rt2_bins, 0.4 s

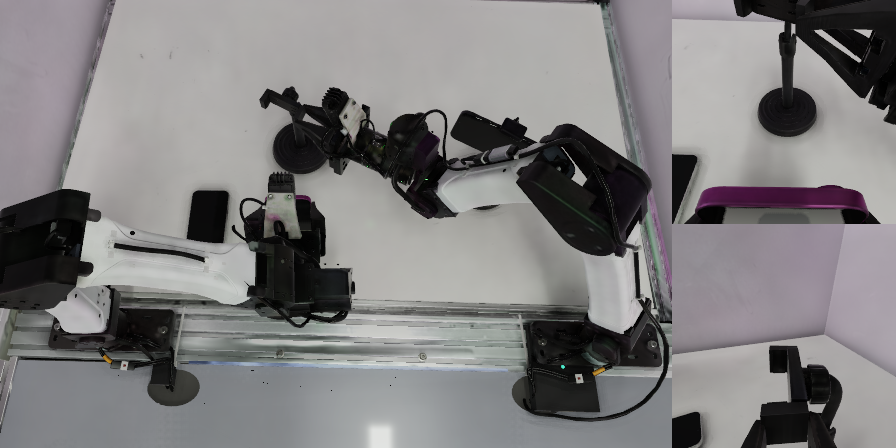R 317 83 189, 44 90 1, 90 -44 7, 23. L 175 105 150, 90 3 -44, 3 -100 -1, 72. Camera -143 17 886, 37 2 -93, 3 -100 -1

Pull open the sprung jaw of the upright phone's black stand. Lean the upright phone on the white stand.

0 128 128 128 128 128 128 220 128 128 127 127 131 128 1
